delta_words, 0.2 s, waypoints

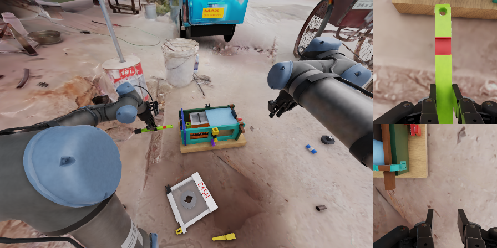R 421 457 453, 0 100 1, 99 0 12, 32. L -214 628 528, 25 97 5, 19 0 -98, 20. Camera 750, -2 75 66, 100 3 0

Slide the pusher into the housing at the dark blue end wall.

R open 1 L right 42 up 3 away 1 cw 4 close 20
